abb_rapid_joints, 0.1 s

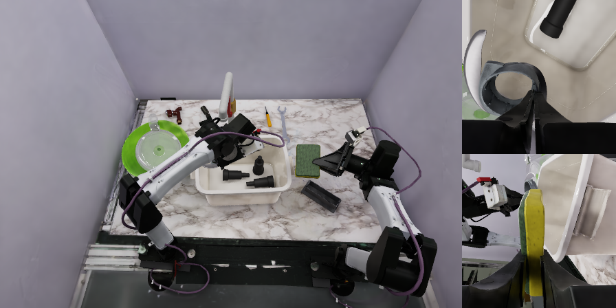R joints -13 72 41 10 -77 53, 282 -188 251, 41 91 -8, 23 -19 -95, 13. L joints -43 92 93 -70 -13 22, 281 124 218, 41 -5 -91, -81 -48 -33, 4. Camera -162 30 974, 53 8 -85, 10 -99 -3
T_ROB_R: MoveAbsJ [-12.5,71.5,40.6,10.4,-76.5,52.8], vmax, fine, tool0;
T_ROB_R: g_MoveTo 13.0;
T_ROB_L: MoveAbsJ [-42.5,92.5,92.6,-69.7,-12.8,22.1], vmax, fine, tool0;
T_ROB_L: g_MoveTo 3.6;

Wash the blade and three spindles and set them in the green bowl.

T_ROB_R: g_MoveTo 0.0;
T_ROB_L: MoveAbsJ [-40.8,102.3,105.9,-72.9,-11.9,23.6], vmax, fine, tool0;
T_ROB_L: g_MoveTo 0.0;
